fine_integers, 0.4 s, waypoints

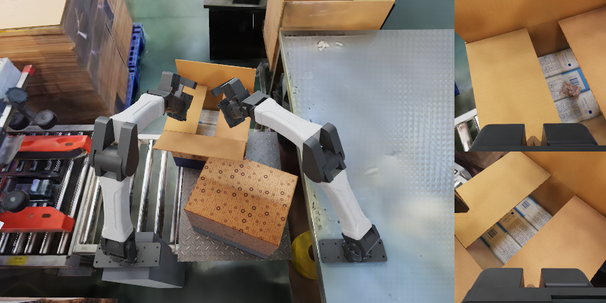R 459 20 371, 50 33 -80, 57 -82 1, 0. L 496 201 353, 50 -27 -82, -46 -89 1, 0. Camera -122 46 1212, 48 -1 -88, -2 -100 0
45888,2027,37053,-26935,-8394,-8975,0,49596,20102,35315,27821,-6710,8682,0

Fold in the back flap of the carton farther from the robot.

45958,2267,37342,-26791,-8384,-9126,0,49138,20074,37700,27941,-6395,8949,0
